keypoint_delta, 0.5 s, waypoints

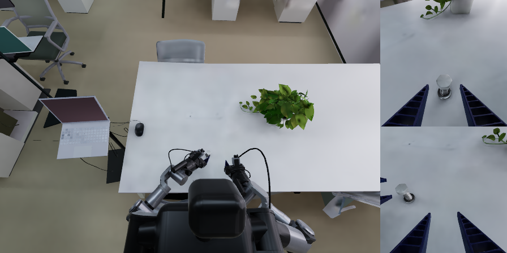R 270 1136 323, -14 57 81, 98 0 18, 46. L 120 1165 376, 68 42 60, 66 0 -76, 55. Camera 1256, 1 89 45, 100 -1 0

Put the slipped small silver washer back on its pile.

R500500500495500499504500501 L447471453412604467432604429
